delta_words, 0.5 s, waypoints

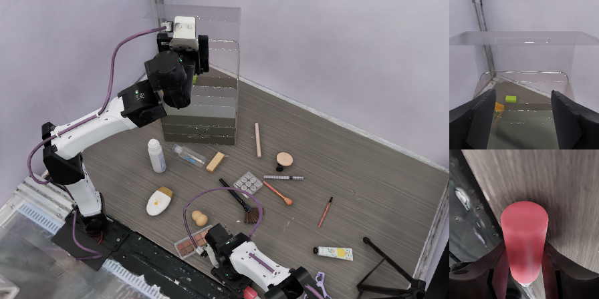R 52 1203 317, 0 100 0, 66 0 75, 30. L -86 704 757, 7 -5 100, 100 1 -7, 56. Camera 1215, 0 84 54, 100 0 0

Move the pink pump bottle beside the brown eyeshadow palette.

R up 33 near 1 tipaway 0 close 19 L close 1
